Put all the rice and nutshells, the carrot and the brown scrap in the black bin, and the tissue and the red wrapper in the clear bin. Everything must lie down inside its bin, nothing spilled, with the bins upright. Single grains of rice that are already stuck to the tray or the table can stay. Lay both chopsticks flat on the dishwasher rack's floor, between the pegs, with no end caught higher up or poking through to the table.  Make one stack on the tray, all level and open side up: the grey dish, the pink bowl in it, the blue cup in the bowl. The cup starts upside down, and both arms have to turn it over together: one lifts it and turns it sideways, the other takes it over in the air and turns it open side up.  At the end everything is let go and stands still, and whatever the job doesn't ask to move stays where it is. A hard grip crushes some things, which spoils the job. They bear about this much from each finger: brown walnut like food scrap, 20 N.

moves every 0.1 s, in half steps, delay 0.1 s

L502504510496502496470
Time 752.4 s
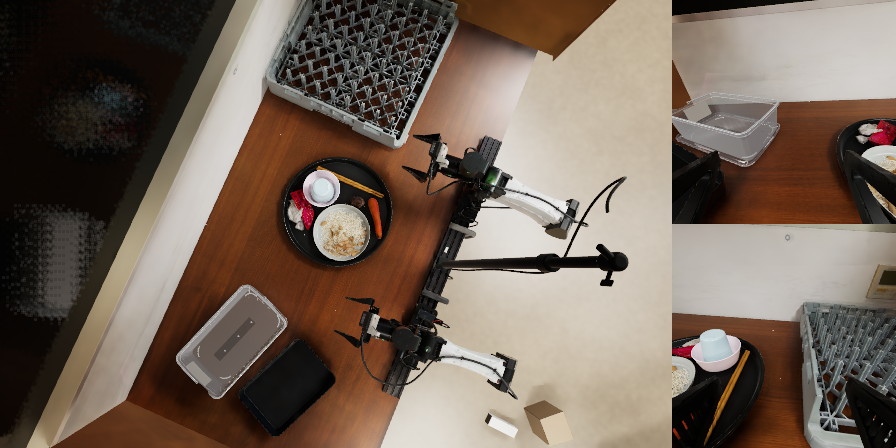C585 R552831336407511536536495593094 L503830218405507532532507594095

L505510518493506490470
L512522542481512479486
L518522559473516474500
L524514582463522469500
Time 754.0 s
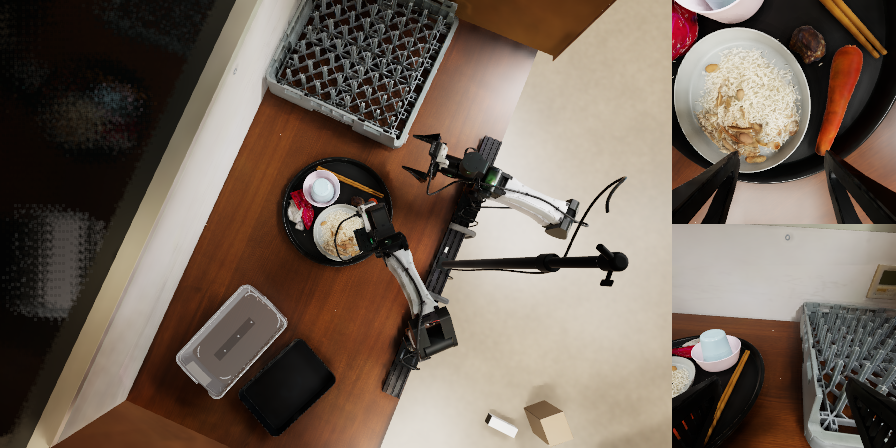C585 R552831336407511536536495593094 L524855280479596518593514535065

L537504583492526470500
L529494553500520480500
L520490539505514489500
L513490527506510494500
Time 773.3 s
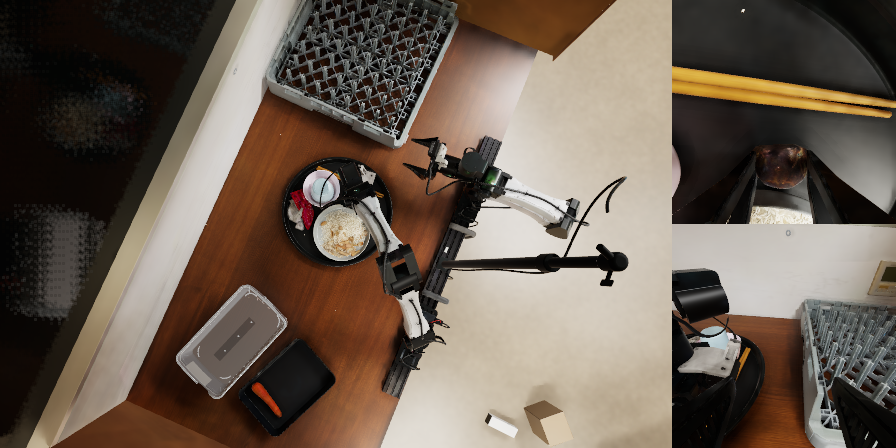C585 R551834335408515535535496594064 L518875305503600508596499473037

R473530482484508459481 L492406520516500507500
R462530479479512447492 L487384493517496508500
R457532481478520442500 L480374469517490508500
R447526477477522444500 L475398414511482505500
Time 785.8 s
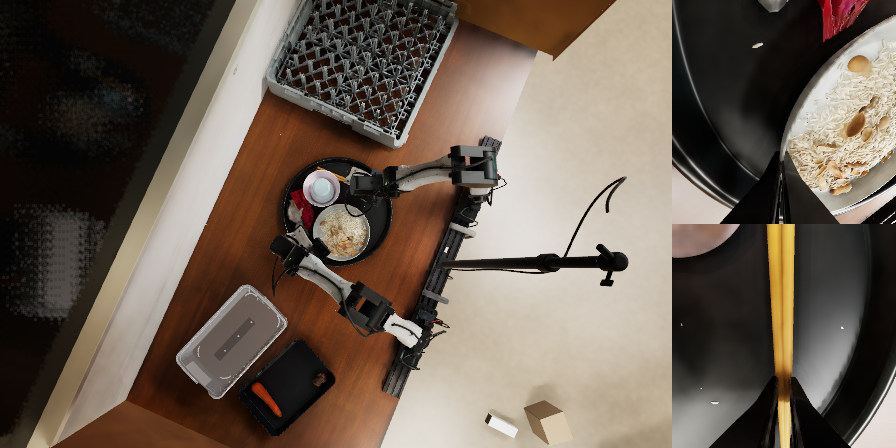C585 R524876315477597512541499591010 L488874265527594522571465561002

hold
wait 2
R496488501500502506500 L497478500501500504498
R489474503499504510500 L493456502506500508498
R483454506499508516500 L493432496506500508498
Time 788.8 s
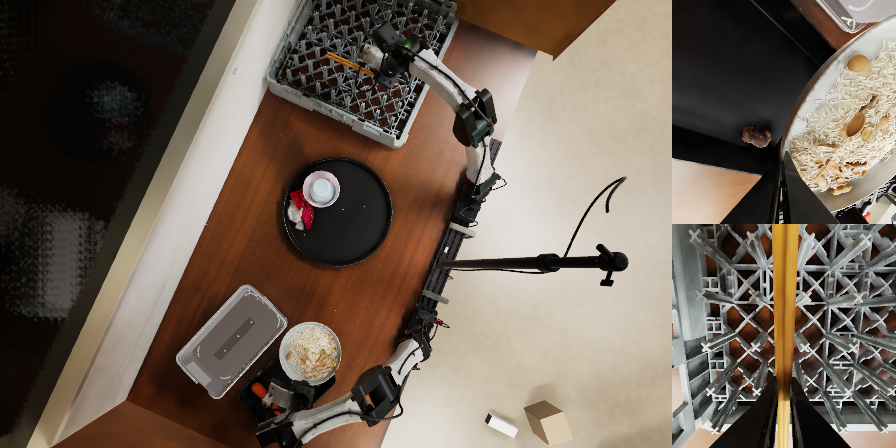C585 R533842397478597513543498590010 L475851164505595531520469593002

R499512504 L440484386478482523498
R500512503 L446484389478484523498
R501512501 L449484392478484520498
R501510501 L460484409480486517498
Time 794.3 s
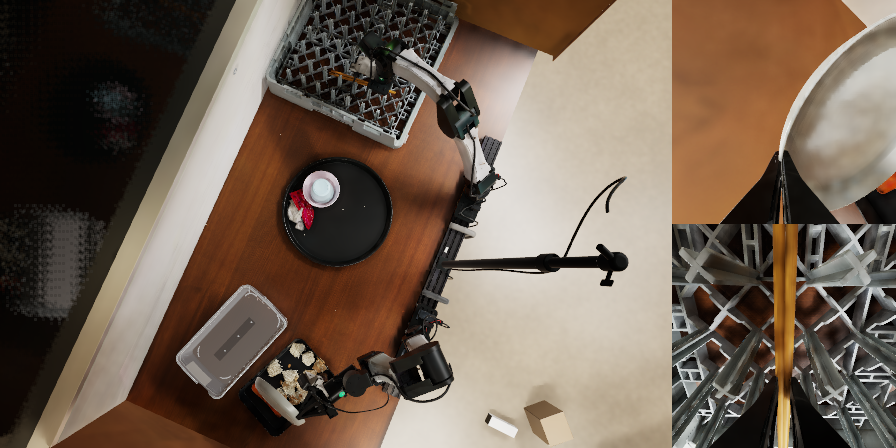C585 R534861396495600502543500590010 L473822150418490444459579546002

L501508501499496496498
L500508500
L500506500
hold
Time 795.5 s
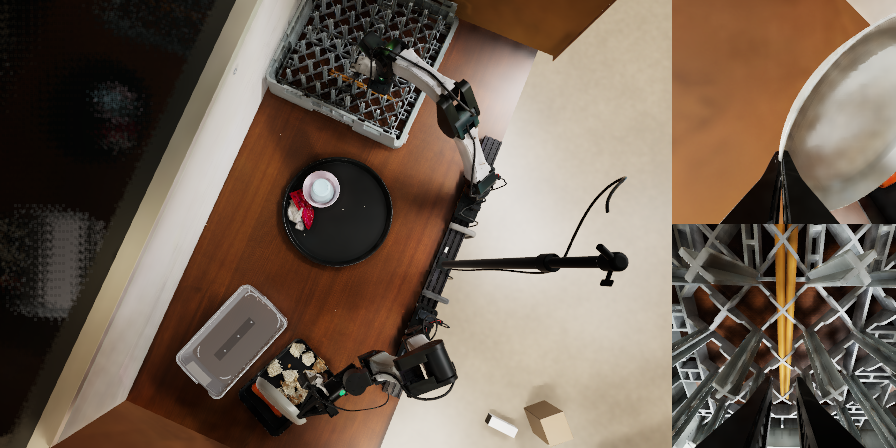C585 R534861396495600502543500590018 L474821151418491443460580545002

R489436506506500506500 L509390562511524511498
R479406513509502508500 L505396569517530508498
R467394482507504510500 L500414578524534501498
R457398450503508511500 L497424583528538497498
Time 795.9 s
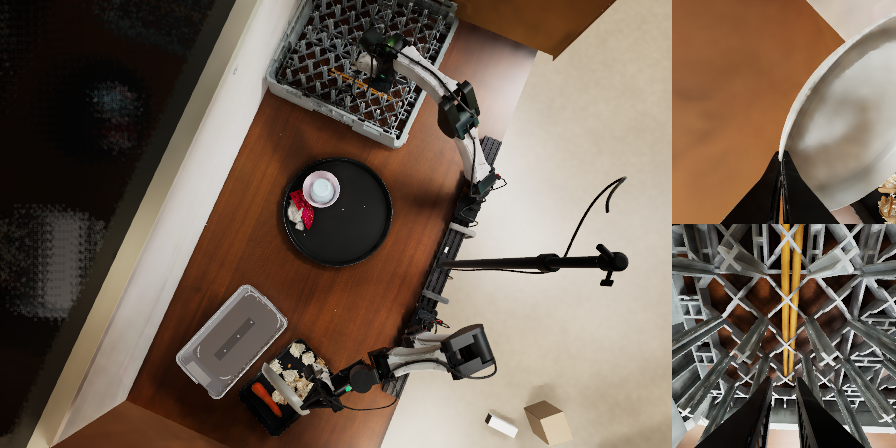C585 R534853395497600500543501590018 L476813160413502451471578555002

R446424403494514509500 L497434595535540492498
R433428385496520513500 L497442600539542488498
R423436370495524517500 L502456610545544480498
R429448358490528516500 L503468615549542475498
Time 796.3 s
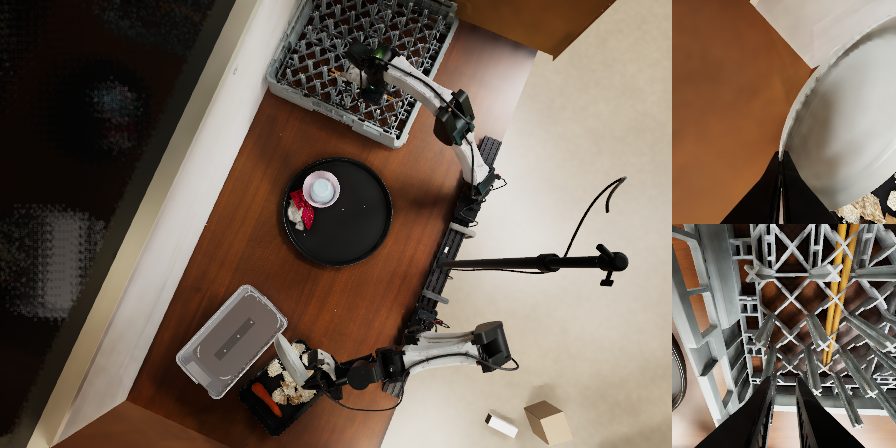C585 R526847380498600496545504589018 L478813174409527470497570572002

R431466352486530512500 L505482622550542468498
R430474354485532510500 L507494624553540462498
R429476358485534513500 L509514629553534451498
R430476362485534513500 L513526633552532447498
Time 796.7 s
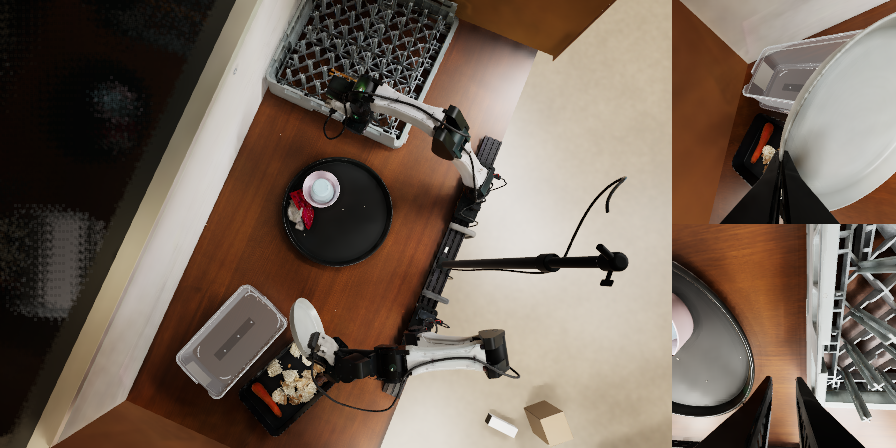C585 R514846355497600491552510585018 L481819193418558498531546583002

R440486372485532510500 L515534637547526443498
R446496381485530510500 L519540638544520440498
R461514411487526507500 L523550640539514437498
R475528437490520504500 L527558641532508436498
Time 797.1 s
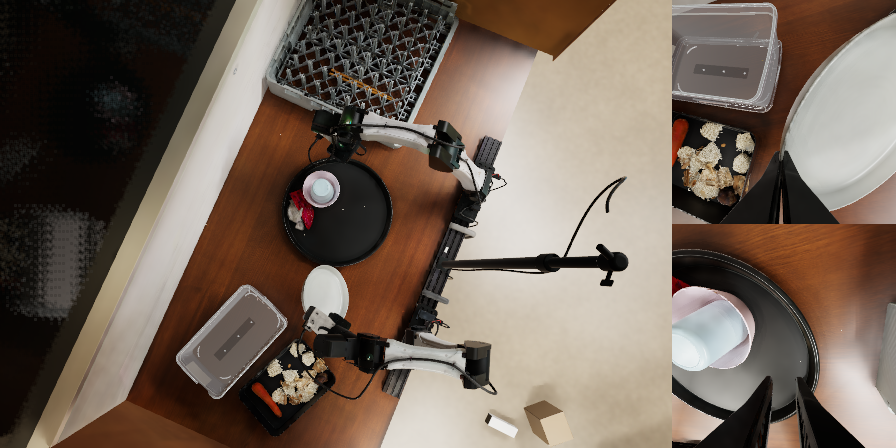C585 R502849332492599485561517578018 L486833217453585524557509581002

R484524468493516504500 L533562641525504437498
R487518485496512504500 L536562641519500437498
R491506492497508506500 L540556637512496439498
R496502493497504503500 L543554637508492440498
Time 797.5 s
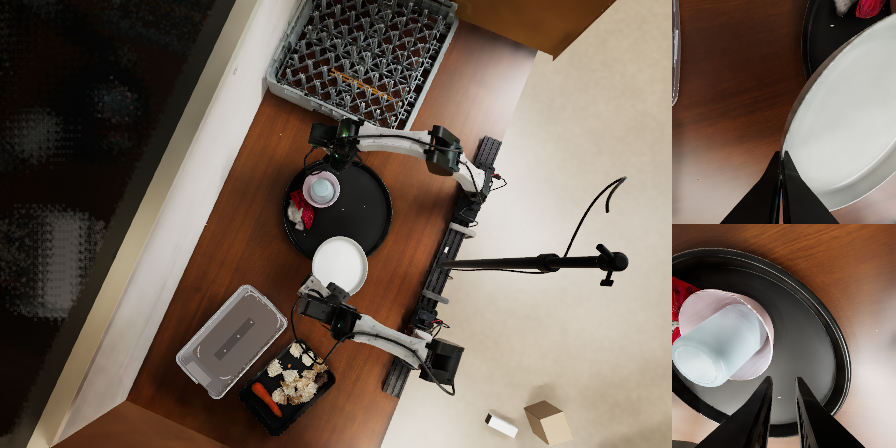C585 R500853329489598485564519574018 L492846236485595528561487578002

R500498492 L543546628505490446498
R498496493 L546540620502490452498
R498496493 L538526593504488465498
R498496493 L531518569507488473498
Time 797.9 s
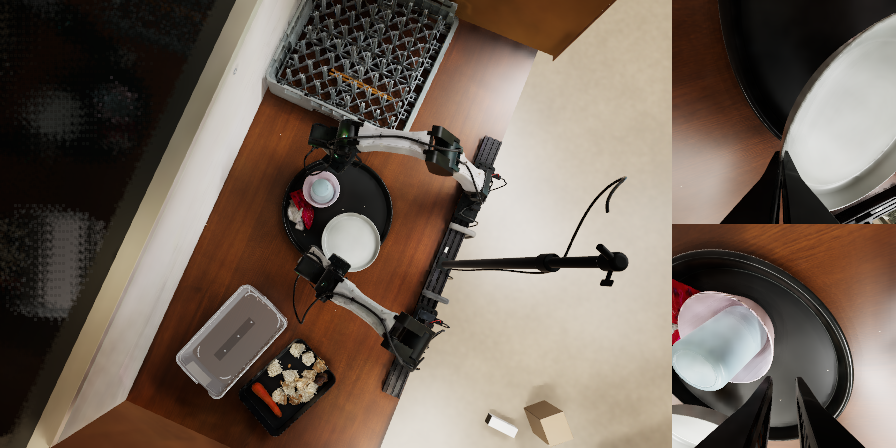C585 R500853329489598485565519574018 L500858254511596524556474578002

R499496496 L515504545508490483498
R499494496 L502498535510492490498
R499494499 L495488528511494494498
R500494500 L496484524511494497498
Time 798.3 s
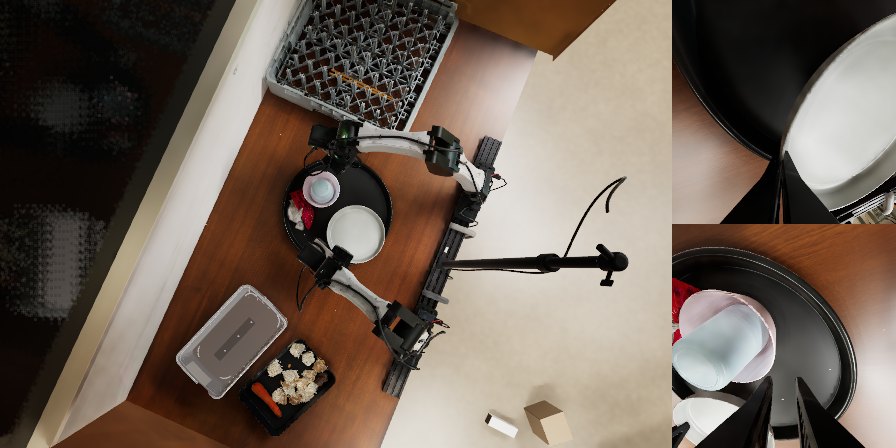C585 R500854328489598484566520573018 L504863259518595524552470580002

R499492501 L496484521510496496498
R499492501 L497484520510496496498
R499492501 L499484518510498496498
R499492501 L499484518508498497498
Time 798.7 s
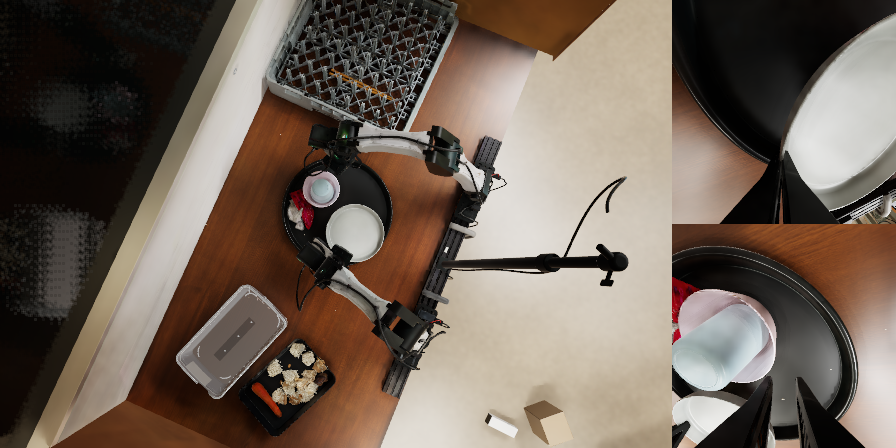C585 R500854328489598483566520573018 L503862260518595525551469580002

R499492501 L497486517508498497498
R499492501 L499490510
R499492501 L501496504
R499492501
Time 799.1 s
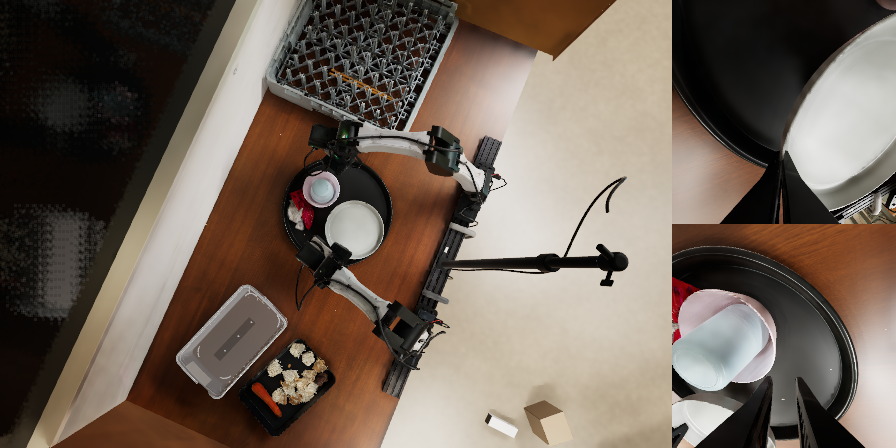C585 R500854328489598483566520573018 L503861262518594529550466580002

R499492501
R499492501
R499494501
R499496501
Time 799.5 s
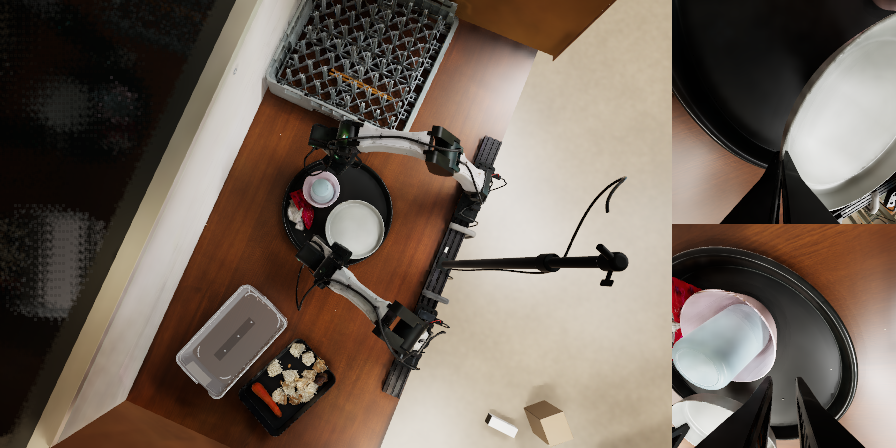C585 R500853328489598483565520573018 L503861262519594529550465579002

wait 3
R497508497 L499510501497500500498
R496516493 L499522501496500499498
R493536487500498497500 L497540503
R497554480498498493500 L494552506496500499498
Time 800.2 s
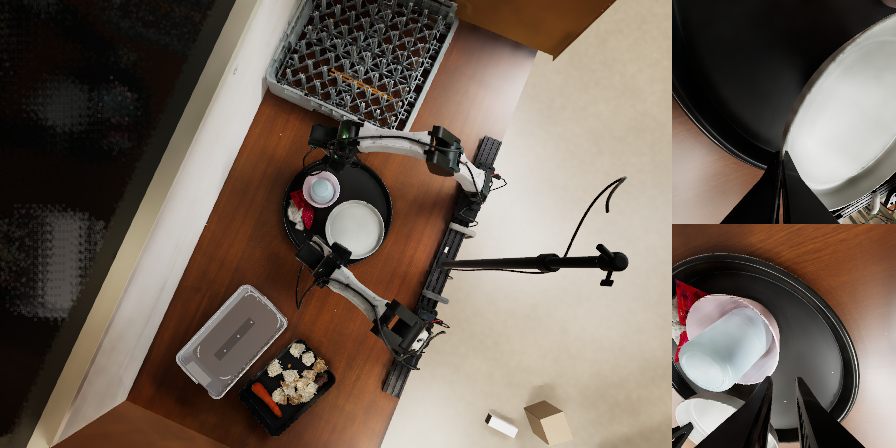C585 R498853328486598484565521573018 L503862262520594529549465580002

R498572479497498492500 L494556506
R501590479497500489500 L499556504
R505594483497502486500 L499542504497500500498
R508596483497502486500 L500532503499502501498
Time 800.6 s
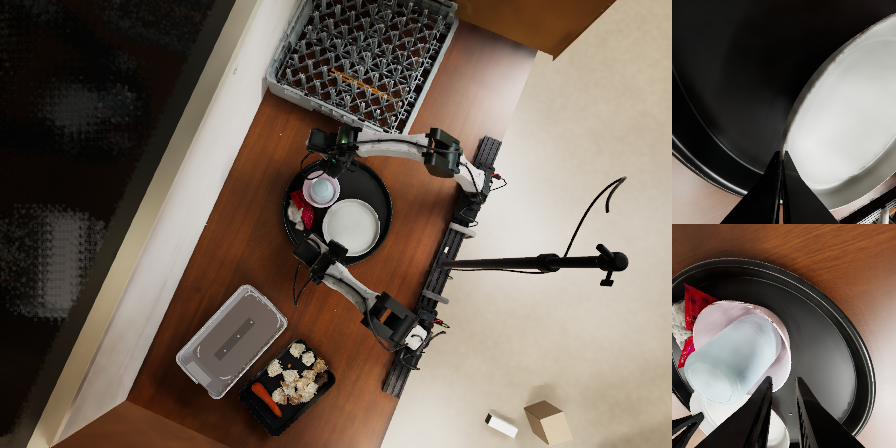C585 R495857326482597484563523574018 L501870265520594529549465580002

R510584487497502486500 L503520500
R510572490497502486500 L507516496
R513562493498502487500 L510512496
R513558493498500487500 L510512496
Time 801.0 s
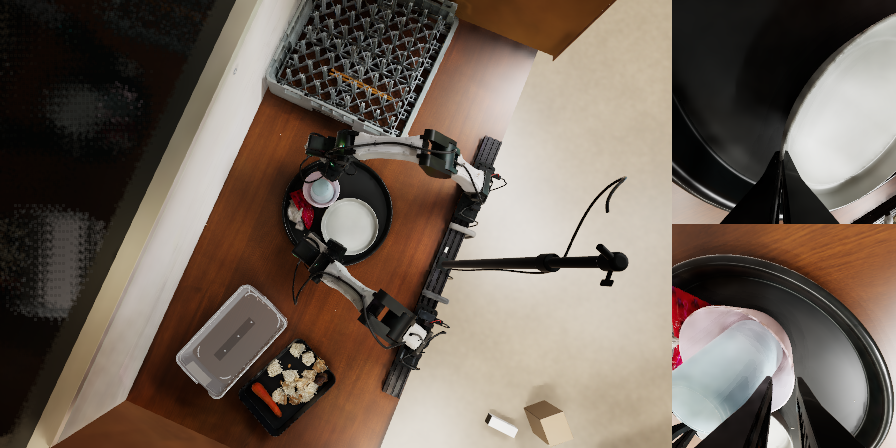C585 R494861325482597484563524574018 L500872265519594529549465580002

R515554493498500484500 L508512494
R517552494498500484500 L510512493
R514552494497500486500 L510512490
R514550494497500486500 L508508491
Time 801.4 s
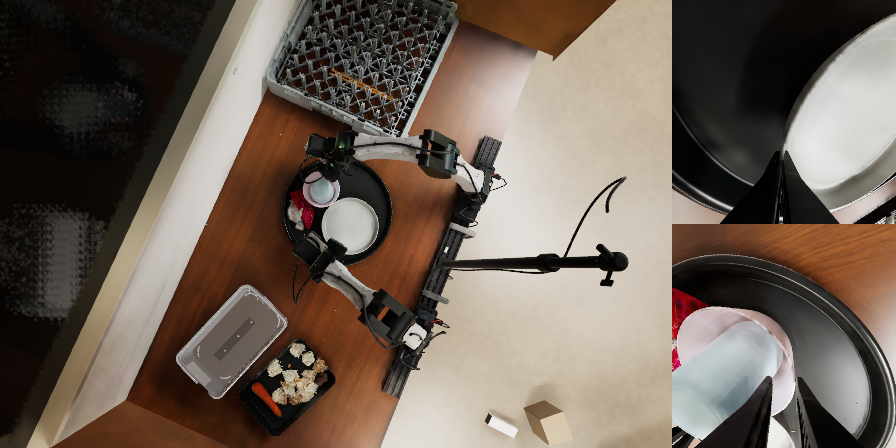C585 R494863325483597484563523574018 L500872265519594529550465579002

R514542494498500487500 L503504494
R510524496498500493500
R507508498
R506504500
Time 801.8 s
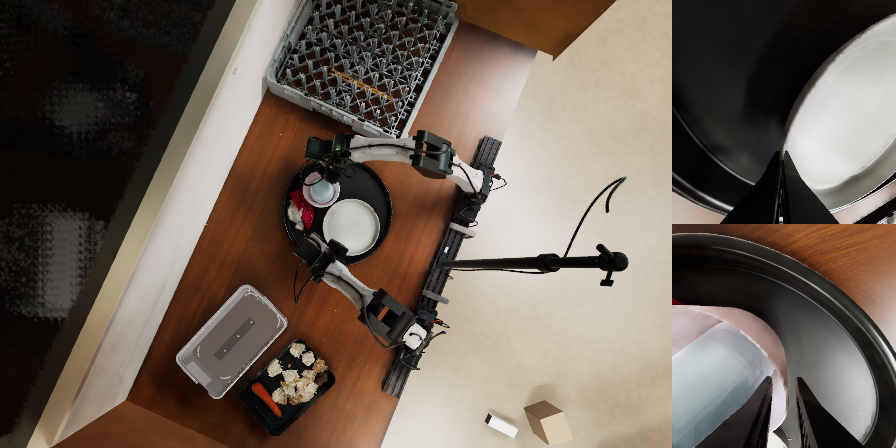C585 R495868324487598483564521574018 L501873265519594528550466580002

R504504501
hold
hold
hold
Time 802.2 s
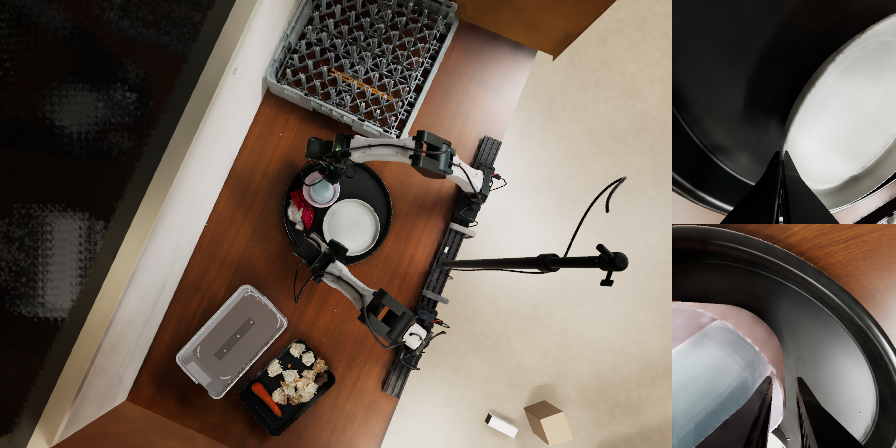C585 R496869324488598483564521574018 L501873265519594528550466580002

R499498501500500500482 L500500500500500500528
R499498501500500500482 L501500499500500500528
L500500500500500500518
hold
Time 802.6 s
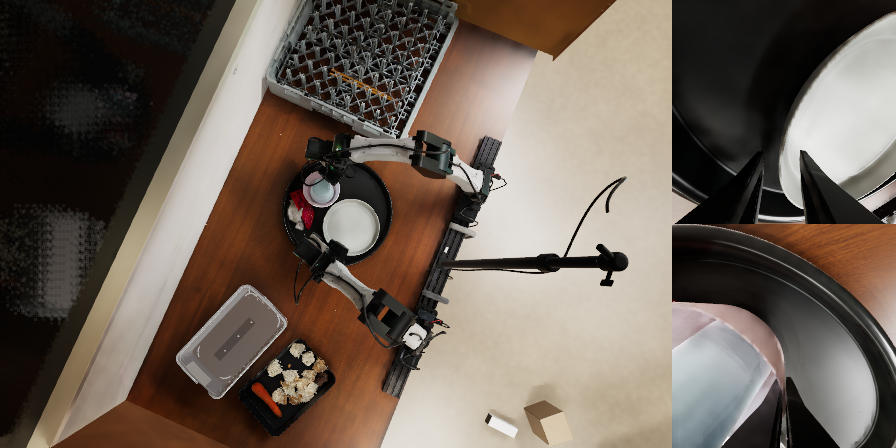C585 R496869324488598483564521574003 L501873265520594528550466580029

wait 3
R496498501
R496498501
R496498501
R496498501
R496498501
R497498500
R497498500
hold
R487470502502500507498 L485474504504500507500
R477442503504500513498 L473448510509500511500
R476410505504500515498 L465414502510500513500
R476386505503502517498 L457384495512500517500
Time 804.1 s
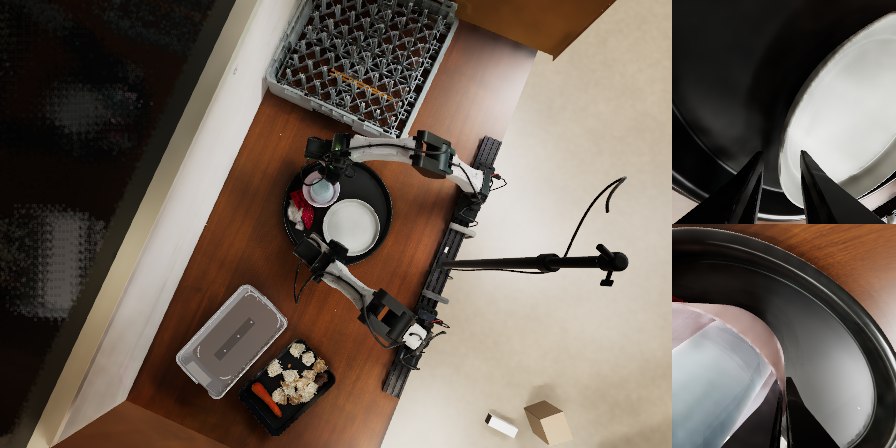C585 R496866324488598483564520574003 L501872265520594528550466580029

R515374479503508514498 L440368492510504518500
R550368457503514514498 L426370490506506520500
R585394421502522513498 L404412510497518523500
R606432397499530507498 L389454526490530524500
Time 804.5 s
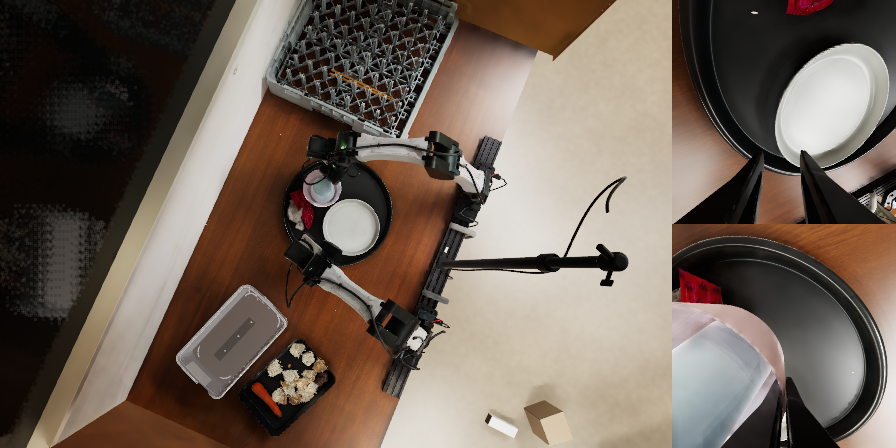C585 R499853320486598484566521572003 L494854264516594528552467579029

R604476384499536501498 L392498562483542529500
R599502384499542496498 L409522585476548533500
R582526404501540496498 L441524607479550538500
R571540424501540496498 L465522616482550538500
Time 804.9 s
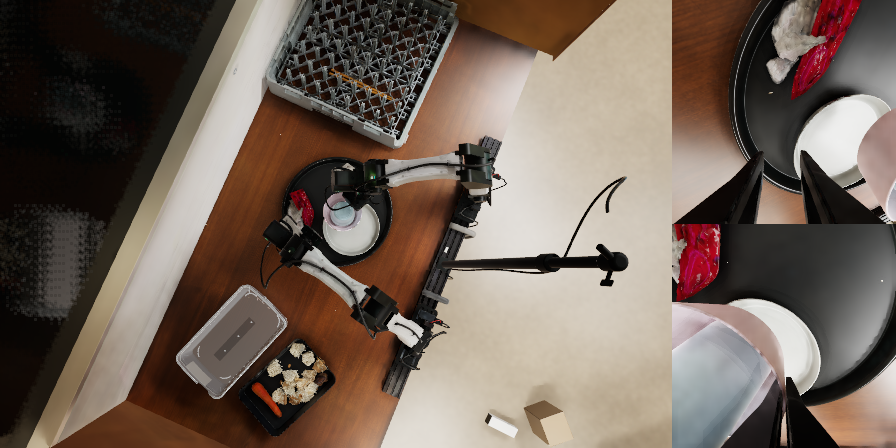C585 R516851299486598485574521564003 L477853275508598519570481569029

R549552458503534497498 L484522582485536530500
R534558480504526499498 L488524547489522523500
R516550498503518503498 L486522517493510516500
R510550504503512503498 L475518509499504513500
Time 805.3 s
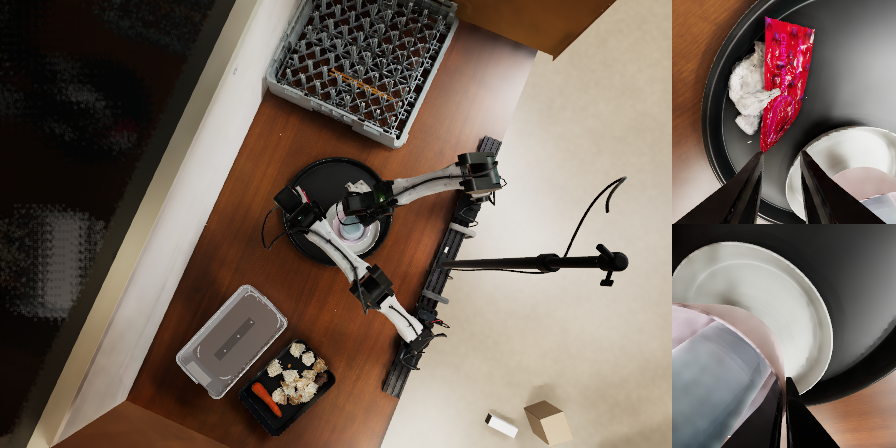C585 R522862290486598487582519554003 L477857291496599513585496553029

R509540506503508503498 L480516500499502507500
R509532506503506503498 L491516494
R509518506 L496516493
R509510506 L497516492
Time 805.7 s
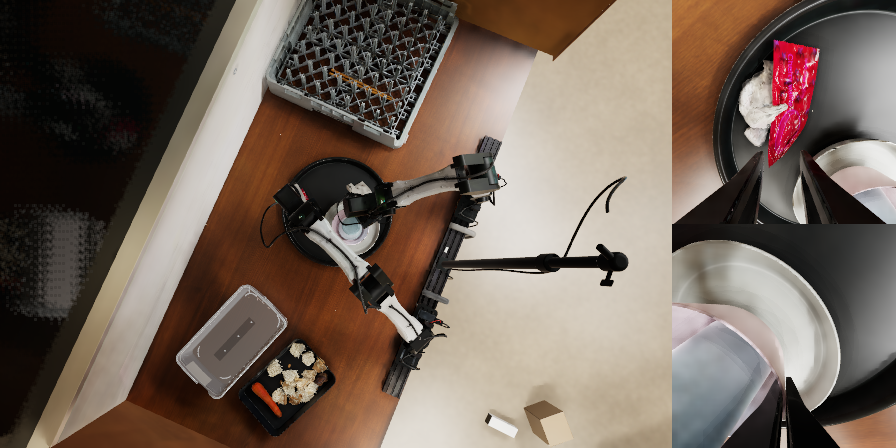C585 R522866290484598487583521552003 L475857292493599514585498553029

R511508505 L497516492
R511508505 L497516492
R510508504 L498514493
R507504504 L498512493
